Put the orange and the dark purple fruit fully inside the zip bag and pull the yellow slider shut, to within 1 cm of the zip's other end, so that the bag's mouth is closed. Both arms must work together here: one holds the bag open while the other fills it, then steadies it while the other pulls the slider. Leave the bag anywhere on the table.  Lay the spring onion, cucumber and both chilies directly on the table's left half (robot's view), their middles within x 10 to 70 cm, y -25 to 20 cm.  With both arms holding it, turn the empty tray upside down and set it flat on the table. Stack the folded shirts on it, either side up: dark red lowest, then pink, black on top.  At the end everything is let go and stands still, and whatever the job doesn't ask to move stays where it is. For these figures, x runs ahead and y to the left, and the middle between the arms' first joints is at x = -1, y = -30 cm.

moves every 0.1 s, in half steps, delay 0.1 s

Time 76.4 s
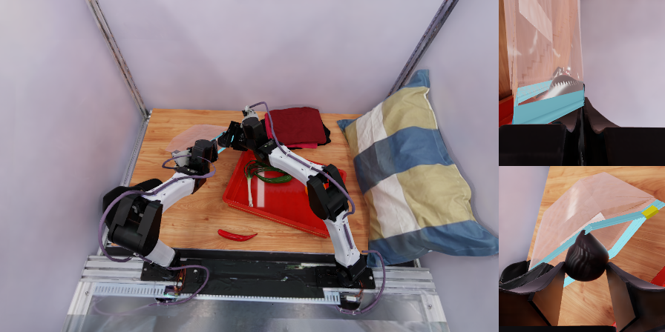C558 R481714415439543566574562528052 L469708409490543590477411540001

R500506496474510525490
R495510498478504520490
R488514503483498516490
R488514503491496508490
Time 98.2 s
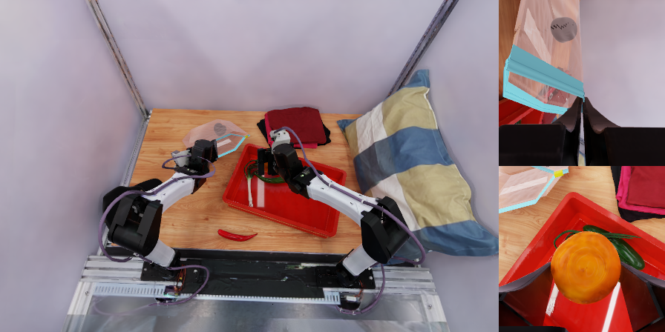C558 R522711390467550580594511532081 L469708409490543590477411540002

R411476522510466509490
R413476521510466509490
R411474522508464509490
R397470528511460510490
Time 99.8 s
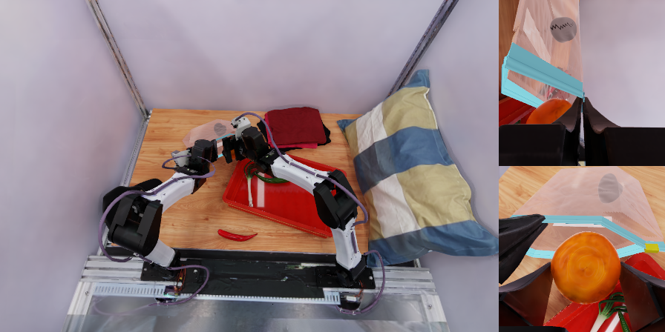C558 R487715407443544569581514557080 L469708409490543590477411540002

R471500524507492506490
R478506519504492505490
R480508515503492503490
R480506520504492505490
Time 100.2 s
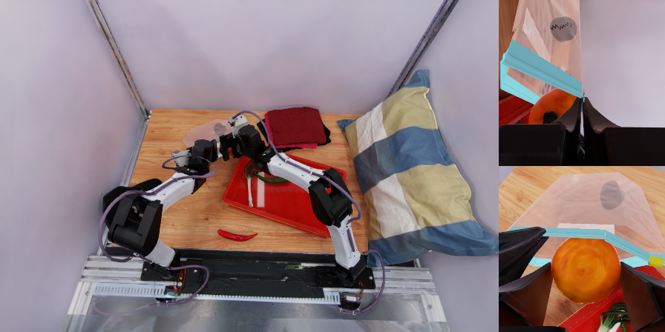C558 R484715410442543570580515558080 L469708409490543590477411540002

R480508520503494503490
R482512519503494503490
R483510521503494503490
R487508515503494501490
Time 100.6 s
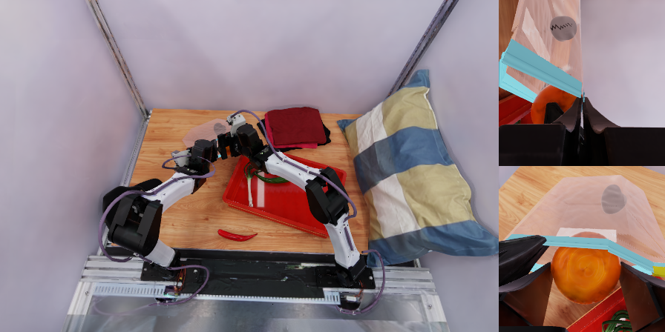C558 R482716412442542570580515558080 L469708409490543590477411540002

R491506510503494501490
R494504507503494501490
R496504506503494501490
R496504506503494501490
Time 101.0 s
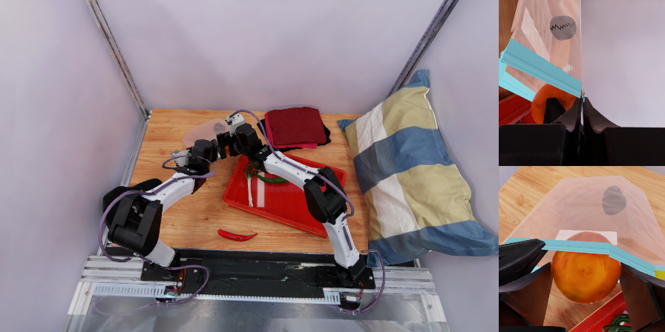C558 R481717413442542570580515558080 L468708409489543590477411540002

R496504506503494501490
R496504506503494501490
R497502508
R496498506
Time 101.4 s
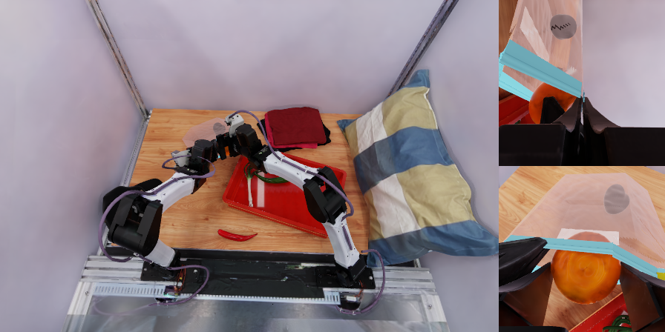C558 R480718413440542568579514560080 L468708409489543590477411540002

R498494505
R501490506
R502490505
R502492505
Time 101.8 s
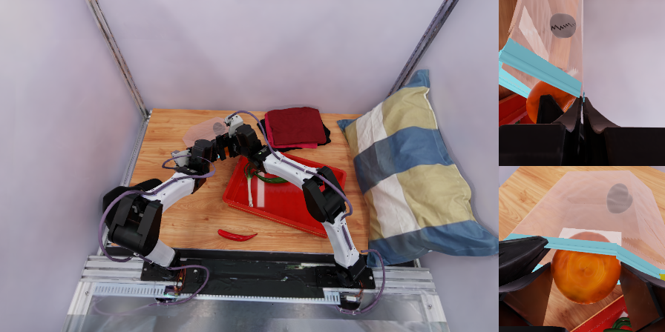C558 R480718413439542567578515561080 L468708409489543590477411540002

R502494504
R502494504 L502504499
R502494504 L501504497
R501496502 L501504497
R501494506 L499504498
R500492509 L499504498
R499492507 L499506498
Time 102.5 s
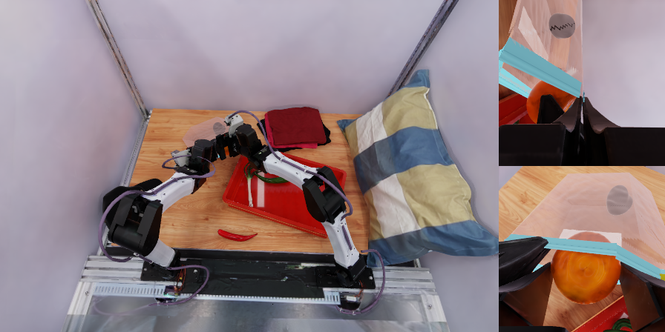C558 R479717413439541568577515562080 L468707409489542590476411539002

R501498506 L503508497
R503506503 L505510496
R505508502 L505510496
R505508502497502499514 L505510496
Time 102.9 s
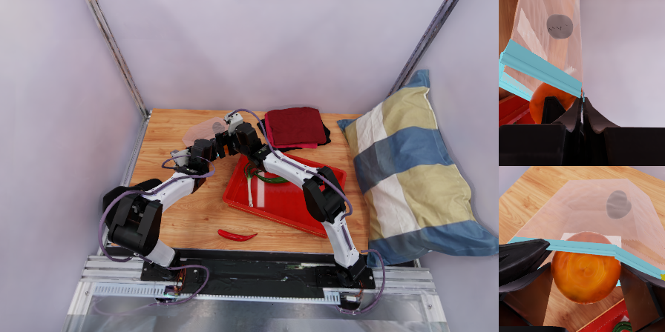C558 R479716414438539568577515562080 L468707410488541590476411538002

R505508502497502499509 L505510496
R505508502497502499509 L505510496
R503506501 L507510495
R500504500 L505508496
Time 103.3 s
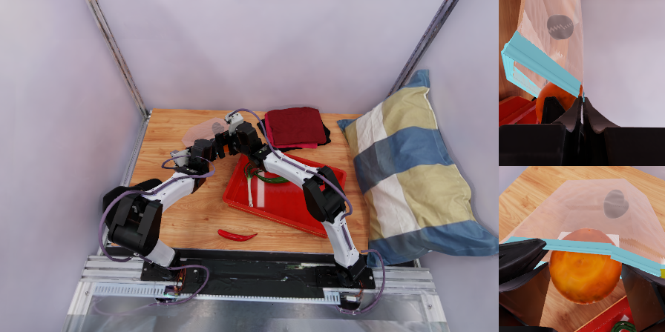C558 R479716414438540568577515562088 L467707410488542590476411538002

L505504498
L505504498
R520486480 L505504498
R539472463 L505504498
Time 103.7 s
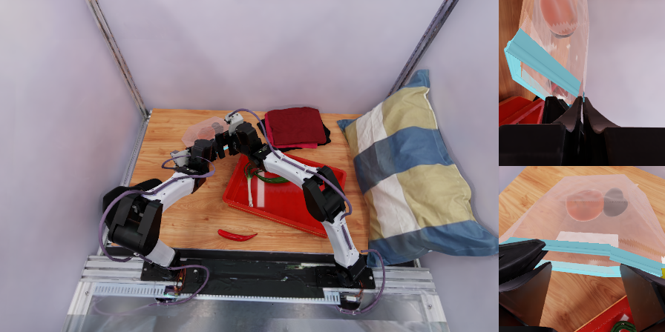C558 R479717414438540568577515562088 L467708410488542590476411539002

R541470460 L505502498
R557452455499502503500
R560434458500502509500 L489492505504496500499
R561448464489506520500 L485490506504494500499
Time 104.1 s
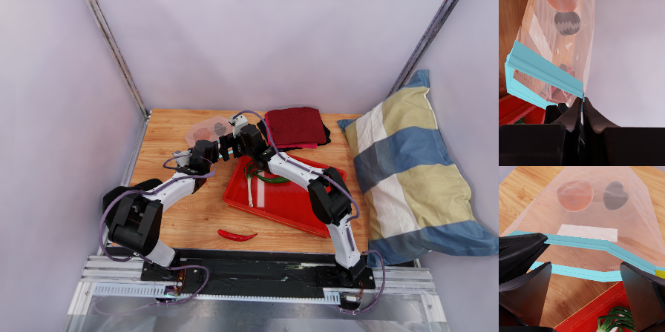C558 R485716411440542568578515560088 L470709408492545589477412542002

R553464472478510529500 L485490506504494500499
R541482484469512540500 L487490506504494500499
R537502484462510543500 L487490506504494500499
R534506483458510545500 L491490504504494500499
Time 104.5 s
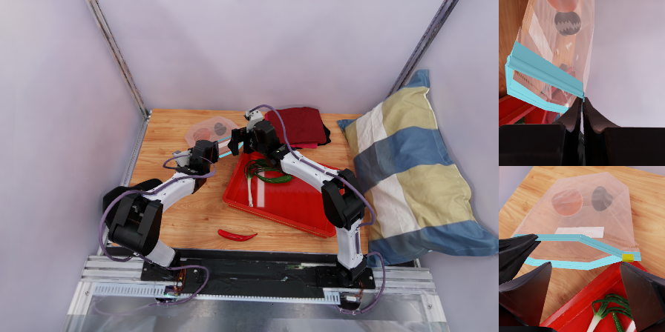C558 R494710412440539570580528553088 L470709408492545589478412542002

R533498481459510546500 L491492504504496500499
R529486481462510547500 L493492503
R528484479463510549500 L495494502
R528482479463510549500 L496498500
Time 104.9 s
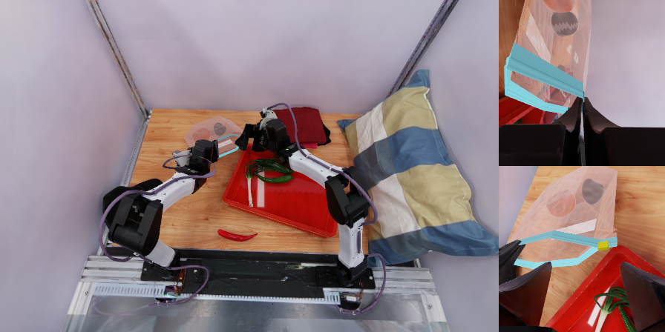C558 R501713414439540569577552538088 L470708409491544590477412541002

R529484481463510549500
R529484481463508549500
R529484481463508549500
R525484482463508549500
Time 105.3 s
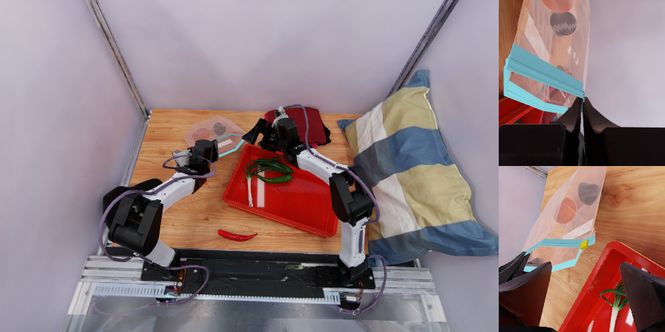C558 R508713417437538568566572521088 L469708409491543590477411540002

R521486484463510549500
R511488486462510547500
R504496489460508548500
R493506494461508546490
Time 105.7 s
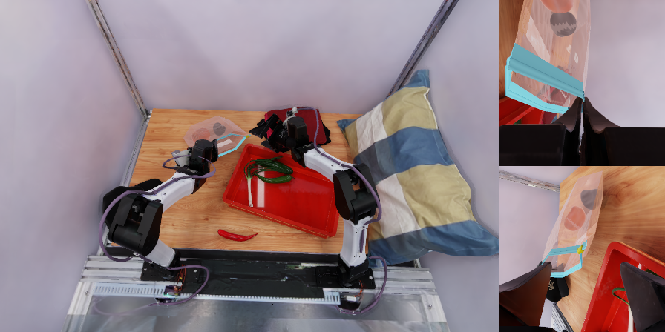C558 R513711419435534568550587504088 L469708409491543590477411540002

R488518499463506540490
R485530500464504533492
R482528499469504529493
R483514501475502527493
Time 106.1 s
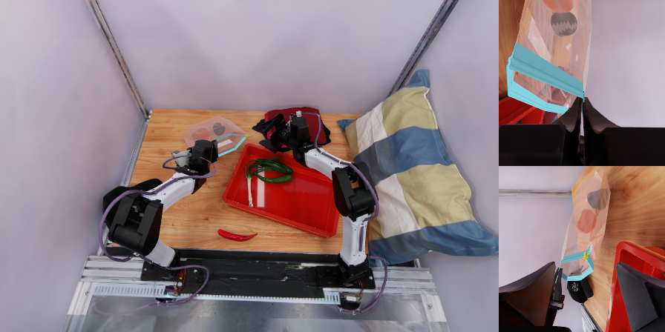C558 R513712422434532567533593488078 L469709409491543590477411540002

R483500505479504527495
R484496507483502525500
R486500504483502521500
R488506497487500515500
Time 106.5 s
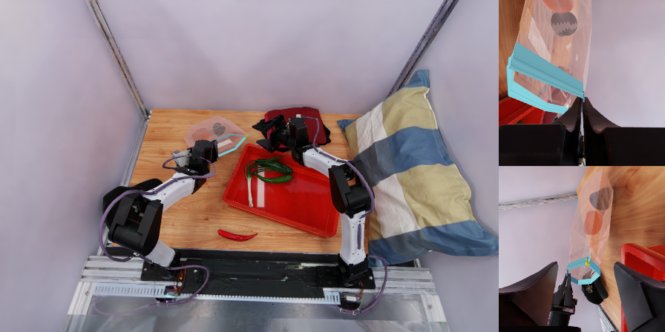C558 R512713424433531567522595479072 L469709409491543590477411540002

R490506491489498509500
R490504487493496505500
R490506487495494504500
R490506487495494502500
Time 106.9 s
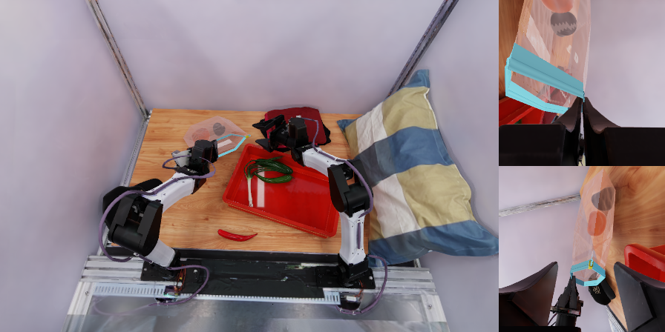C558 R512713425433530568518595475072 L469708409491543590477411540002

R490506487495494502500
R493508488496496502500
R494508492
R497510493
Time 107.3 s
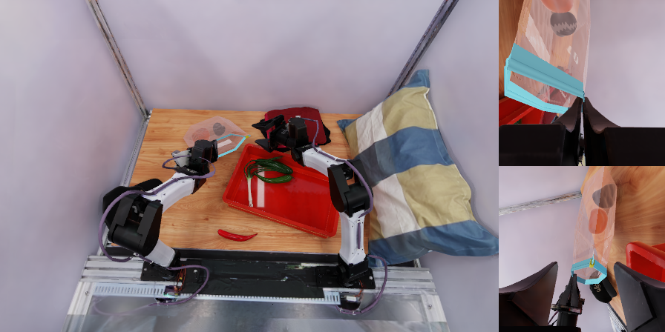C558 R511712424432530567517595475072 L469708409491543590477411540002

R500510496
R500510496
R500510496
R500510496
R500510496
R500510496
R500508496
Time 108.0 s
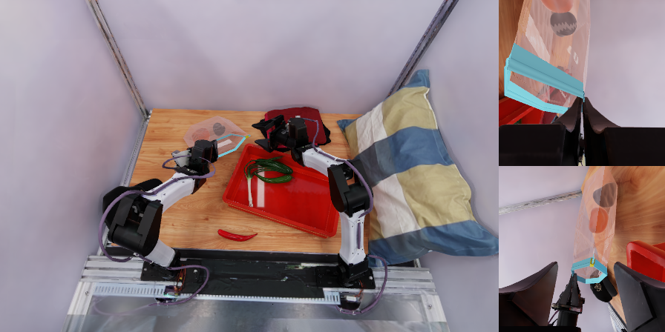C558 R511713424431530566517595475072 L469708409491543590477411540002

R499506498
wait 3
R485504500
R473508499
R465510500
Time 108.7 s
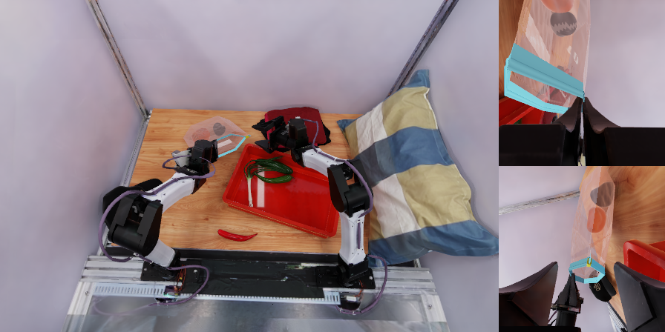C558 R511714423431531566517595474072 L469708409491543590477411540002

R470504502
R475494507
R481482513
R480478515506504504500
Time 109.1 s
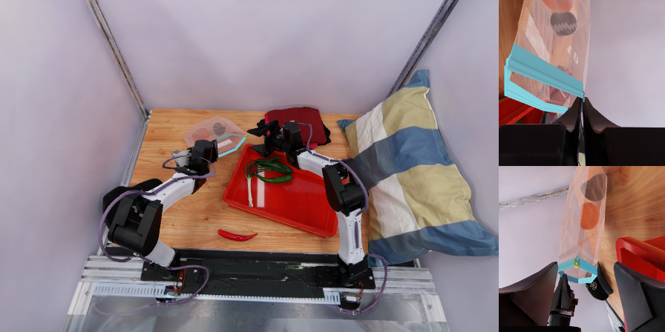C558 R506719422431533564519594472072 L469708409491543590477411540002

R476476515506502504500
R474474516506502504500
R474472516508502503500
R480470515508502503500
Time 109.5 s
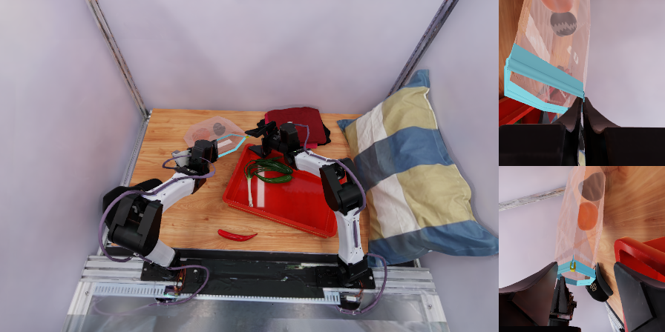C558 R504720422431534564519594471072 L469708409491543590477411540002

R487470515508502503460
R491468515508502503460
R494468516508502503460
R494468516508502503466
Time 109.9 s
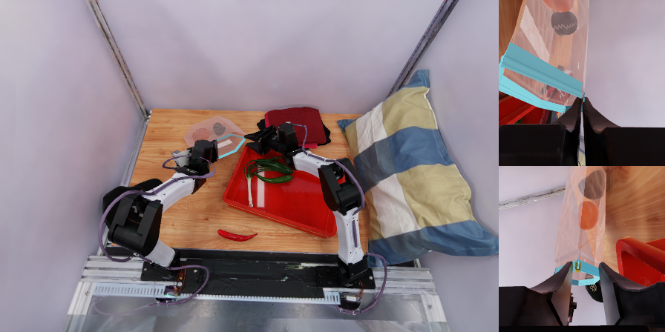C558 R502720422431534564519594471031 L469708409491543590477411541002

R494468516508502503471
R495472513505502502487
R497480508503502503494
R498486505503502501494 L503504501
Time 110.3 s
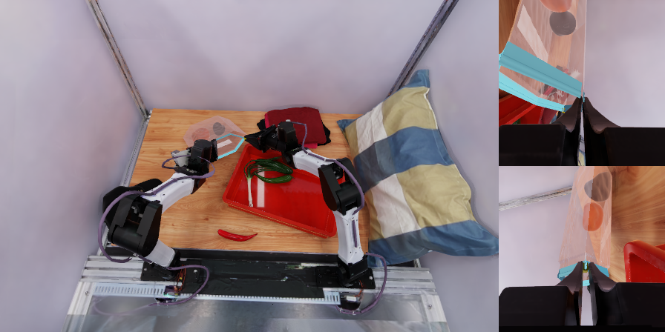C558 R502718423431531565518595473007 L469708409491543590477411540002

R498492501503500501494 L500506500
R498494501 L500506500
R498494501 L500506500
R498494501 L500506500
R497494499 L500506500
R497496499 L500506500
R499496498 L500506500
R499496498 L500506500
R499496498 L500506500
R497496499 L500506500
R499496498 L500506500
R499496498 L500506500
L500506500
L500506500
L500506500
L500506500
L500504500
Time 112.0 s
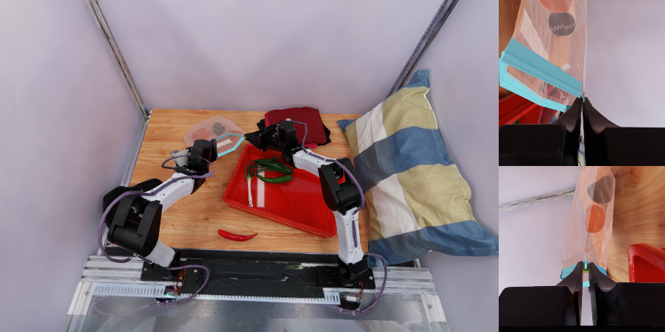C558 R502717424431531566517595474007 L468707409490543590476411539002

hold
hold
hold
hold
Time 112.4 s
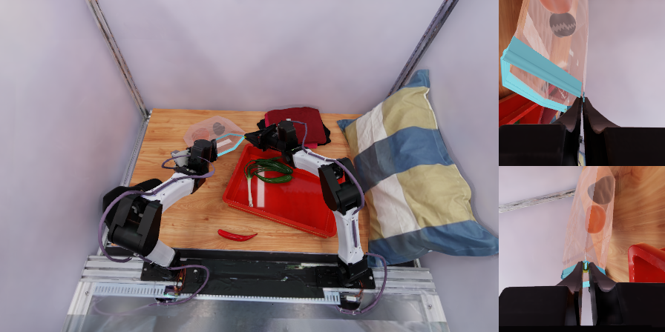C558 R502717424431531566517595474007 L468708409490543590476411540002

L502502499500500500514
L501500497500500500514
L501500497500500500528
R501506497 L502488499504500498517
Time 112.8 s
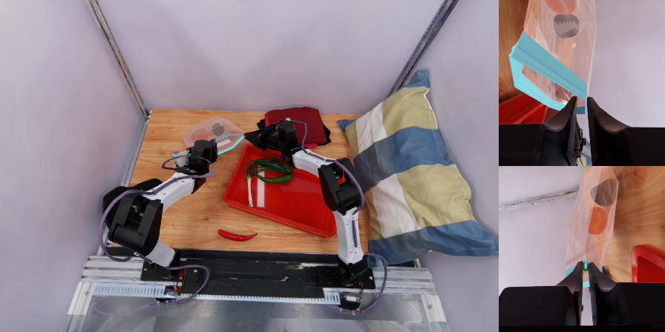C558 R501716424431529566517596476007 L468710409490545589477412542016

R506508499 L497472473505500498511
R506508499495502498494 L490462448505500498500
R506508499495502498494 L473464433508510494500
R506508499 L458466435512520488500
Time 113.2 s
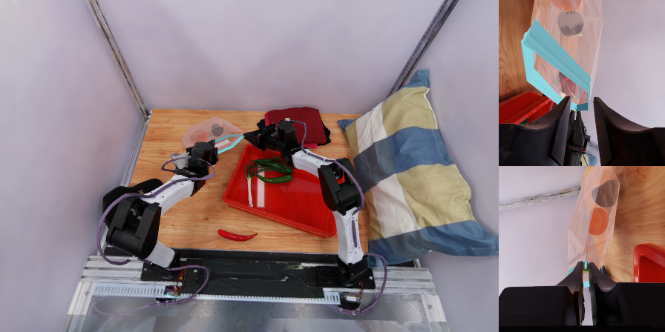C558 R501716424431529566517596476007 L468709405491545589478412543030

R506508499 L450486450512532484500
R506508499 L449500463513542481500
R506506499 L462496469517552479500
R505502502 L477484467523560477500
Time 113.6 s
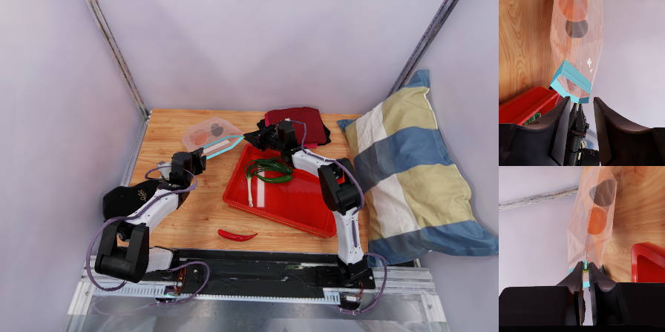C558 R501716423431530566517595475007 L457712396500546589475414544030

R505500502 L484474463528566475500
R503498503 L487468460531568476500
R503498503 L489472461532570477500
R503496501 L495482463530570478500
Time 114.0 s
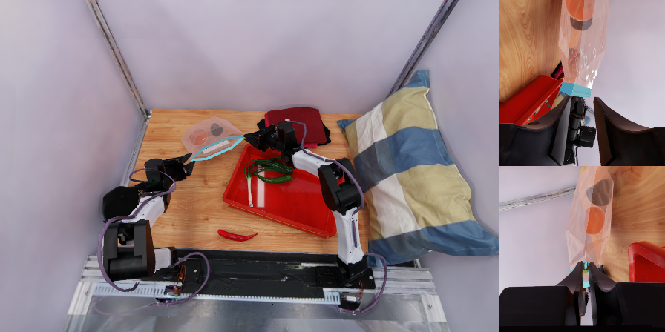C558 R501717423431531565518595474007 L447714392523540589472415546030

R501496502 L507482466526558484500
L512484473527554486520
L513480479528548490520
L507486486526542491514
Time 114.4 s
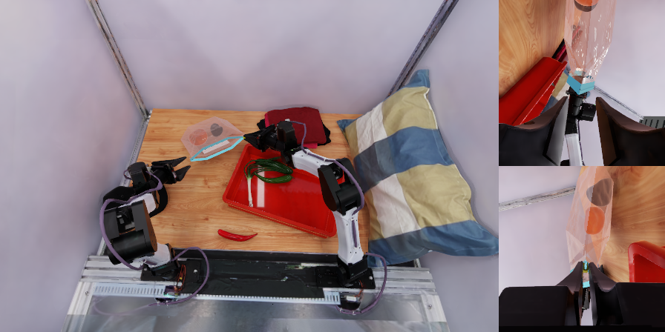C558 R501717423431531565518595474007 L444717390544533583472416547042

R503496501 L499484492524536494521
L497472499527530497521
L497468503528528499515
L495474502525526498500
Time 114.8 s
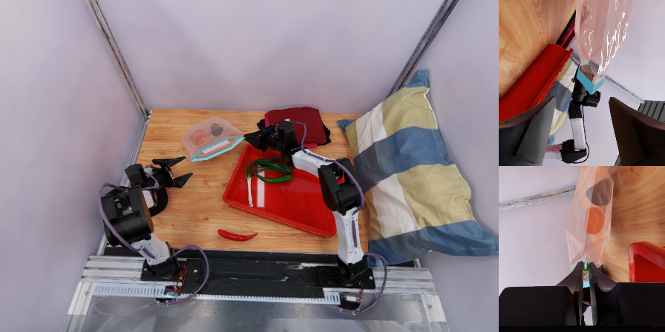C558 R501717423431531565518595474007 L444720389556527578473417549070

L494480501523524497500
L494478501521522497500
L496474500520518500500
L497470499518514501500
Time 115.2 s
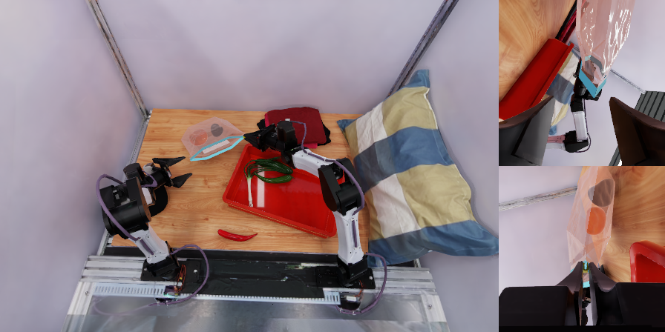C558 R501717423431531565518595474007 L443721389562523575474417548070

L497470499519510503500
L497472499516508502500
L497474499516508502500
L497476497513508501500
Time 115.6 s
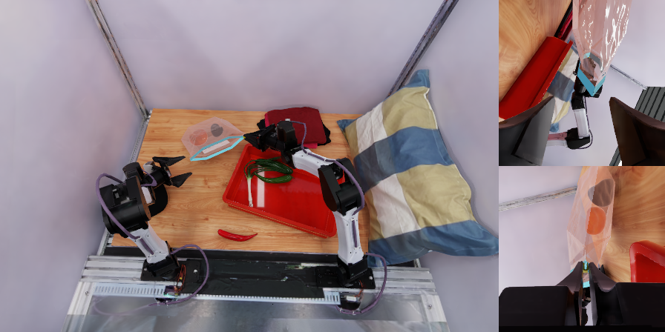C558 R501717423431531565517595474007 L443720389564521574475415546070

L497480497511508500500
L497486499507504501500
L500492500
hold
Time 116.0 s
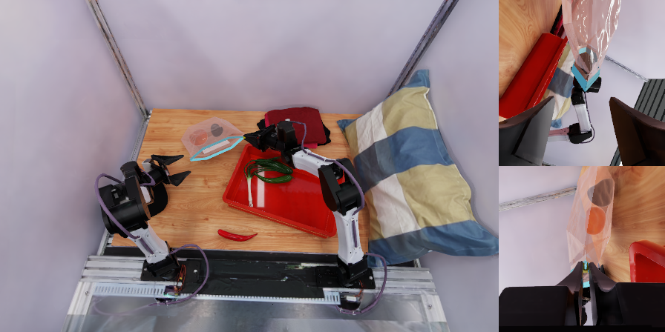C558 R501717423431531565517595474007 L443718389566518573476413543070

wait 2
L514504522
L527510543
L536514556499498503500
L537516560496494502500
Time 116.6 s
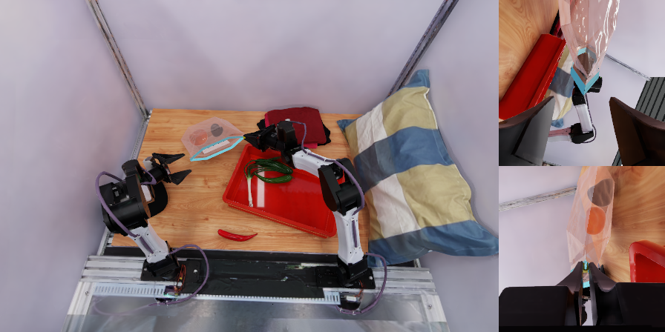C558 R501717423431531565517595474007 L445718392567517572478412542070

L528510553495492502500
L511506541496490500500
L507506536496490500500
L509510531493490499500
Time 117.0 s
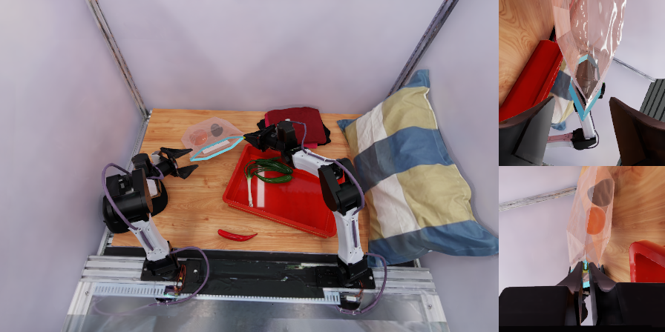C558 R501717423431531565517595474007 L449719398567518572480411541070

L513512529493492499500
L513508529496492500500
L510508528496492500500
L509508526496492500500
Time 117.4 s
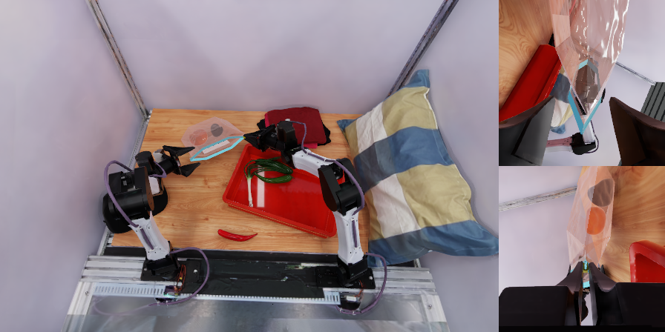C558 R501717423431531565517595474007 L451720401567519572480411542070

L509508526495492498500
L508508523495492498500
L505508517495492498460
L501504513497494497460
